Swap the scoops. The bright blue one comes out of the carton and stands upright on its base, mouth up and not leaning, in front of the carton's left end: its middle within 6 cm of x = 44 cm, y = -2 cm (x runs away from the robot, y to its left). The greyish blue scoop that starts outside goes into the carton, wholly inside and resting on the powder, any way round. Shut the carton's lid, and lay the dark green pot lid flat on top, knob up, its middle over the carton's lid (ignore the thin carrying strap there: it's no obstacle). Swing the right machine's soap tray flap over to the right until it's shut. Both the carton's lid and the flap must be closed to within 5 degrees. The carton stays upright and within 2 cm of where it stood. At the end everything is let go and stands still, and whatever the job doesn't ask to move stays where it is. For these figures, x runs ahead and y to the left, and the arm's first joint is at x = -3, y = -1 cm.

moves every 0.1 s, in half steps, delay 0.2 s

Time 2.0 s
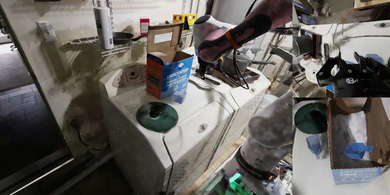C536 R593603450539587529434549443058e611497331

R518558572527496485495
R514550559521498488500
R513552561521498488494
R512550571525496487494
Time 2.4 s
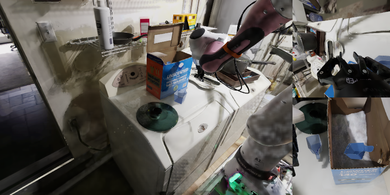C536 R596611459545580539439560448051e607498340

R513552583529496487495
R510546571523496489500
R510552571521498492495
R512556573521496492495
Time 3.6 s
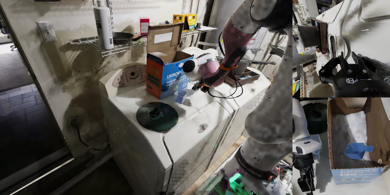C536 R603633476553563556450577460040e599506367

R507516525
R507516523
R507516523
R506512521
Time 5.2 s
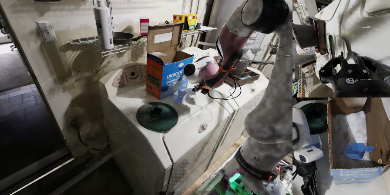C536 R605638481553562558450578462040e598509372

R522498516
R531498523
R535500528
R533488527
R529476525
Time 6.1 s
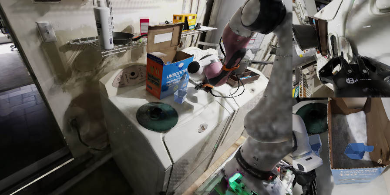C536 R611636486552563558449577462040e600510374

R568390537494508517500
R579400540491512527500
R583426543487514532500
R584448547487514532500
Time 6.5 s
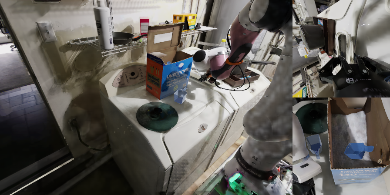C536 R618624492550566556443574463040e603507370

R565470539489510525500
R559496542489510525500
R557518546489510527500
R549526545489508525500
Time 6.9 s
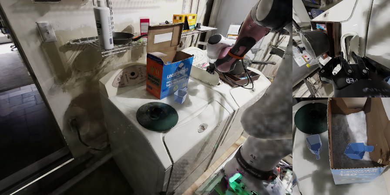C536 R632615499542577548428560466040e609507370

R549542547490506521500
R547556547492506519500
R535554540492504515500
R528560537493500511500
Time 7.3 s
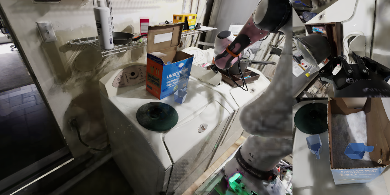C536 R642619505535583543419550470040e612511376

R522560534495498507500
R515556531496496504500
R507552523496496502500
R498546516
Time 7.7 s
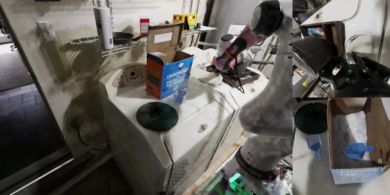C536 R647627509533585542417547470040e615516383

R495532511
R495526507
R496520504
R496514502
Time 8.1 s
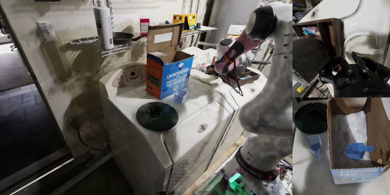C536 R648633511532585541417546469040e616519387

R496512502
R496512500
R496514500
R494514501
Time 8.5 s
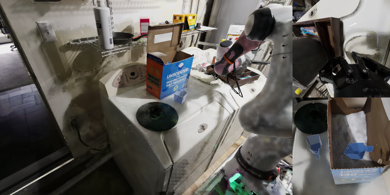C536 R648635511531585542417546469040e616521388

R494516501
R494516503
R494512503
R494512501
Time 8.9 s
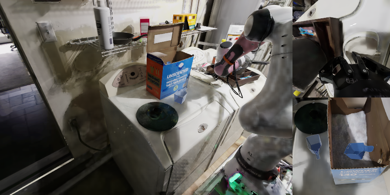C536 R648636511531585542417545469040e616521388

R494512499
R494512499
R494512499
R494512499
R494512499
R494512499
R494512499
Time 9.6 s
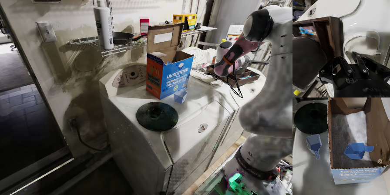C536 R648636512531585542417546469040e616521389

R496512496
R496512496
R487464489
R478416484
R459374472495502507500
R445338460493502509500
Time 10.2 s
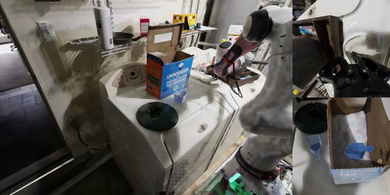C536 R647635512531585542417546469040e615520387

R455366457493500509500
R443372442489498513500
R430384429484500520500
R415380423481500524500
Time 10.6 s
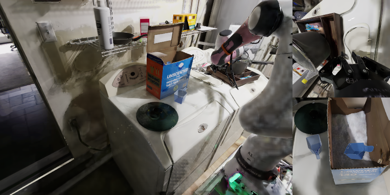C536 R640617512529587541414542470040e613513380

R403368420481498524500
R428396433486496518500
R431394435486498518500
R427392436486498520500
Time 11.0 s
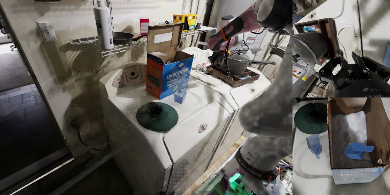C536 R627601505519592534410530469040e611508371

R408382436483498524500
R394372435483498526500
R378376437483498528500
R369384440483498528500
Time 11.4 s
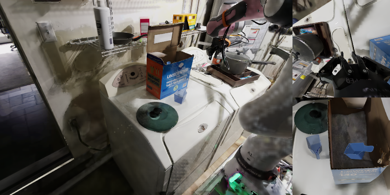C536 R615588499510596527406518470040e609504364

R376410447486498522512
R389432456490500515512
R397448461493502513509
R422462466495502509500
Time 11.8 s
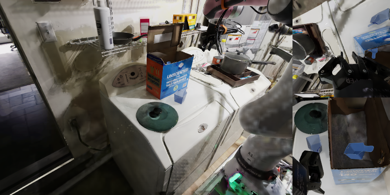C536 R597574493499598521405506469051e607502360

R422466466495504509509
R418468465495504509509
R408468464493504509507
R422470466495502509500
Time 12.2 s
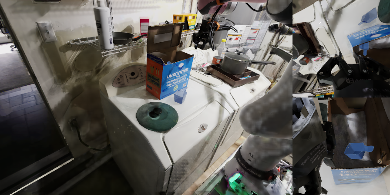C536 R585572492496598520405502470061e605502360

R418472467495502509510
R416476469495504509510
R408476470493504509508
R421478472495504507500
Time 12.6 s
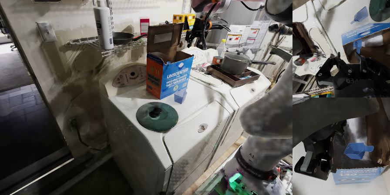C536 R573570489493598519404499472071e603502359

R427480476495502507509
R437482479495502507509
R445482480494502505507
R452482481494502505500
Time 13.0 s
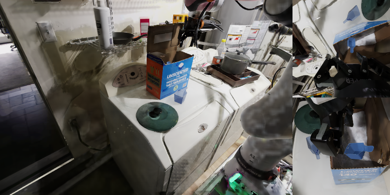C536 R563569487492598518404497473077e602503360

R458482482494502505500
R466482482494500505500
R470482483494500505500
R472482483494500505500
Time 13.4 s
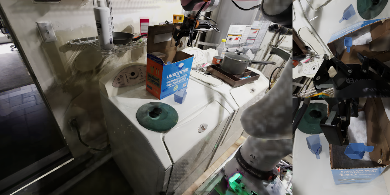C536 R557569487491598517404495474080e601503361

R472482481494500505500
R470482481
R474482481
R480482482
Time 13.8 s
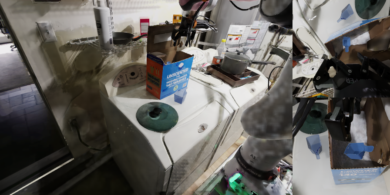C536 R553569487490598517404494474080e600503362

R486482481
R490482483
R490482483
R490482483
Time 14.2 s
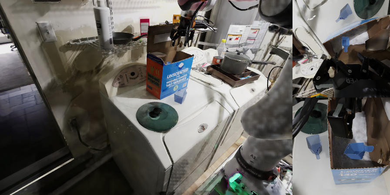C536 R552569486490598517404494474080e600504362

R492484485
R497488488
R501494492
R503498494
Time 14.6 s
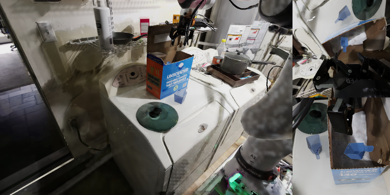C536 R551567485489598515404493474080e600504362

R506498495
R506498495
R504498496
R502500496
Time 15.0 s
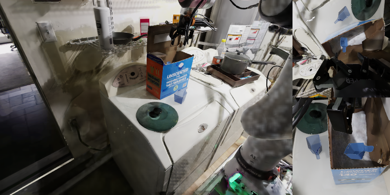C536 R551567485488598515404492474080e600504362

R502502496
R502504496
R502504498
R502504498
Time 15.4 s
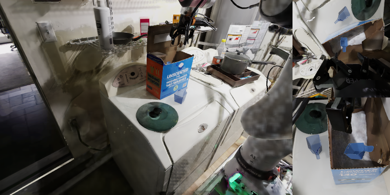C536 R551566485488598515404492474080e600503362

R502502498
hold
hold
hold
hold
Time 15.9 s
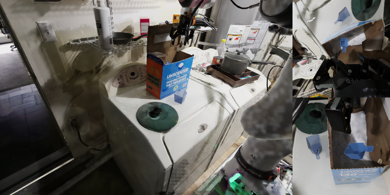C536 R551567484488598514404492474080e600503361

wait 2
R493530509
R487558513502502498500
R480584520
R482572520
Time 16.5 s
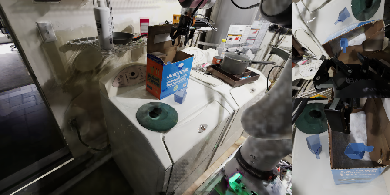C536 R551568484488598514404492474080e600503361

R479576524
R477580529502502496500
R475588531501502494500
R479570528501502494500
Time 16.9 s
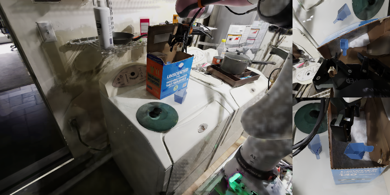C536 R549579485488598514404492475080e599504363

R481574530503502494500
R483580532504502496500
R485582532503502494500
R485592532503502494500
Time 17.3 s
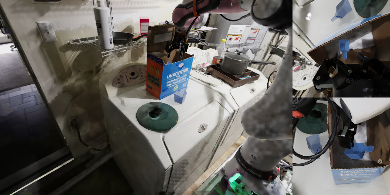C536 R546590487489598513403492475080e598506368

R485596532504502496500
R487586530504500496500
R491572527504500496500
R493560527505500493500
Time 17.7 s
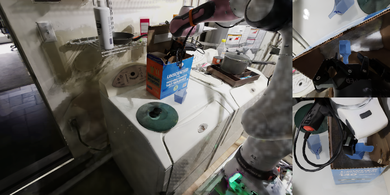C536 R544604489488599513403492476080e597509373

R494546523505500493500
R494538521505500493500
R494530519504500496500
R496526519504500496500
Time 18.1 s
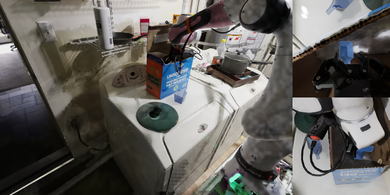C536 R544611490489599513403492476080e597512376

R496522519504500496500
R496520519504500496500
R496516517504500496460
R496512517505500493460
